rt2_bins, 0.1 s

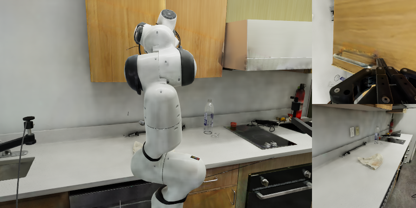R 649 -85 841, 83 0 -56, 56 1 83, 1. Camera -676 157 890, 96 -17 -24, -17 -98 0

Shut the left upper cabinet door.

0 137 127 128 128 128 129 251
